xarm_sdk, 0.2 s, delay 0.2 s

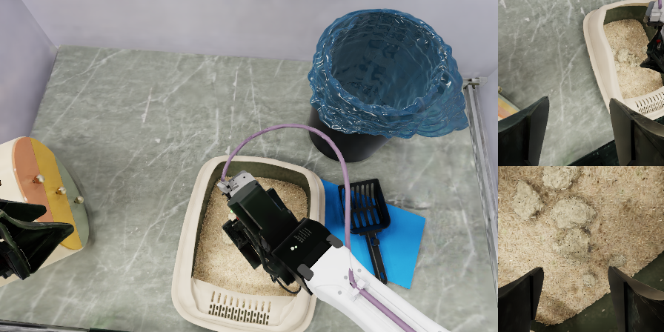R 258 -28 79, 31 26 -91, 68 -73 3, 67. L 227 281 308, 73 -47 -50, -38 -88 27, 59. Camera 156 -5 770, 34 3 -94, 8 -100 0
right.set_servo_cartesian([258.4, -27.5, 79.3, 178.2, -23.9, 44.0])
right.set_gripper_position(658)
left.set_servo_cartesian([226.5, 280.5, 308.4, 151.9, -55.7, 0.4])
left.set_gripper_position(585)

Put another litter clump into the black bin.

right.set_servo_cartesian([257.0, -21.9, 42.9, 179.2, -23.6, 45.1])
right.set_gripper_position(667)
left.set_servo_cartesian([226.7, 280.7, 308.7, 152.0, -55.7, 0.3])
left.set_gripper_position(591)
